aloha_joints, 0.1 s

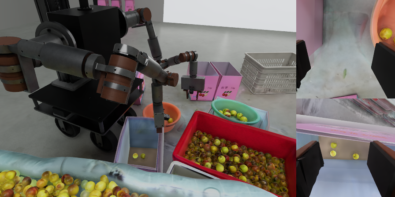R joints -6 86 145 75 -91 51 60, 504 -93 318, 7 1 -100, 46 -89 2, 45. L joints -105 -85 115 -109 -13 111 46, 580 315 274, 12 -7 -99, -99 -5 -12, 56. Torso joints 11. Base. Camera 742 -724 952, -35 75 -56, 90 43 0
[-1.840, -1.475, 2.000, -1.907, -0.222, 1.942, 0.803, 0.77, -0.103, 1.498, 2.532, 1.314, -1.592, 0.898, 1.043, 0.63, 0.011, 0.000, 0.000, 0.000]

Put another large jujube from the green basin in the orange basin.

[-1.862, -1.479, 1.976, -1.890, -0.235, 1.945, 0.792, 0.75, -0.081, 1.495, 2.512, 1.299, -1.567, 0.878, 1.002, 0.62, 0.011, 0.000, 0.000, 0.000]
